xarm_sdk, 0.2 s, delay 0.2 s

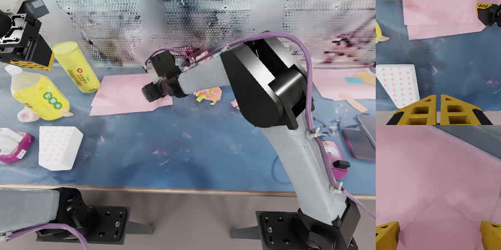R 474 159 37, 60 53 -59, 67 -74 2, 70. L 265 315 280, 34 -1 -94, 3 -100 2, 0. Camera -17 4 461, 59 3 -81, 3 -100 -2
right.set_servo_cartesian([473.6, 159.1, 37.2, 177.6, -53.6, 44.3])
right.set_gripper_position(638)
left.set_servo_cartesian([265.3, 314.8, 279.9, 178.6, -19.9, 2.2])
left.set_gripper_position(0)

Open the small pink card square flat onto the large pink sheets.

right.set_servo_cartesian([484.8, 181.9, 44.0, 180.9, -60.2, 42.4])
right.set_gripper_position(628)
left.set_servo_cartesian([278.0, 314.5, 309.2, 179.3, -27.7, 0.3])
